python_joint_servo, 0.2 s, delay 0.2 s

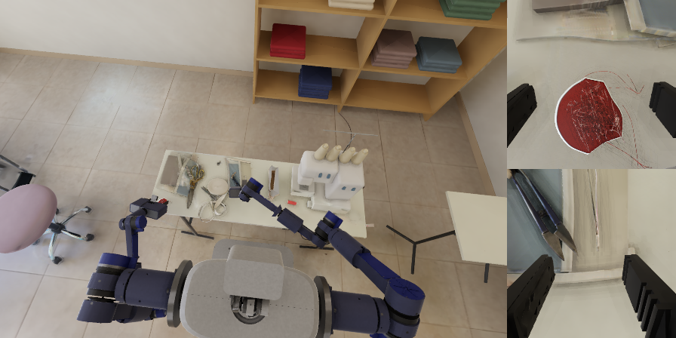R joints -50 109 30 -58 3 77 55, 511 84 63, 48 7 -88, 13 -99 0, 40. L joints 93 91 -103 -109 -15 69 23, 400 523 47, 64 -12 -76, -17 -99 1, 68. Camera 19 9 1312, 44 3 -90, 11 -99 2
right.servo_j([-0.865, 1.905, 0.527, -1.014, 0.049, 1.345, 0.952])
right.gripper.move(0.040)
left.servo_j([1.621, 1.597, -1.793, -1.901, -0.262, 1.196, 0.404])
left.gripper.move(0.068)

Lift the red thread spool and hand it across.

right.servo_j([-0.932, 1.856, 0.341, -1.283, 0.085, 1.603, 1.162])
right.gripper.move(0.039)
left.gripper.move(0.067)
